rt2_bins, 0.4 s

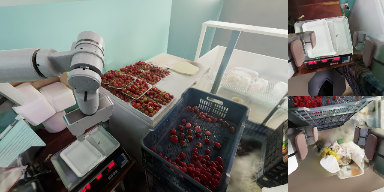R 265 -515 530, 31 0 -95, 60 -78 20, 101. L 478 255 326, 37 29 -88, 62 -79 0, 102. Base. Camera 60 0 874, 78 1 -62, 1 -100 -1

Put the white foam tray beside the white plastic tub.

0 128 128 128 128 128 128 0 134 135 105 132 147 136 0 128 128 128
